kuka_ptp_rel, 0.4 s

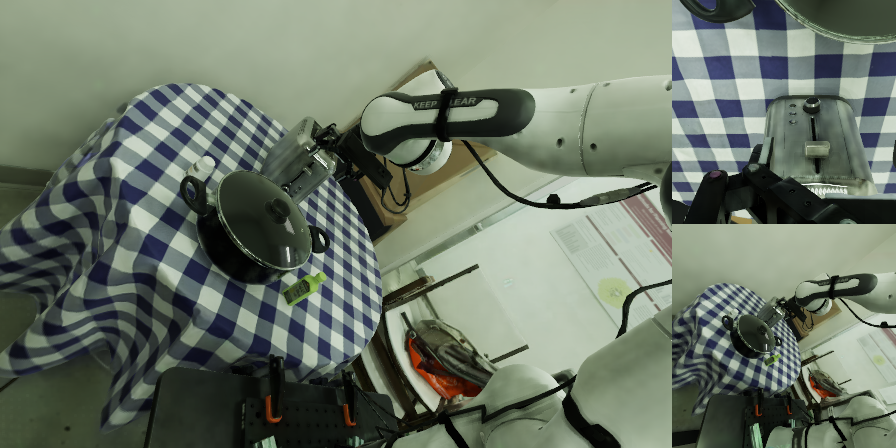R joints 45 16 -38 -125 1 154 26, 622 63 207, 27 -9 -96, 30 96 -1, 88. Camera 5 494 516, 63 -63 -45, -15 -67 73

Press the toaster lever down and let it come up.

END
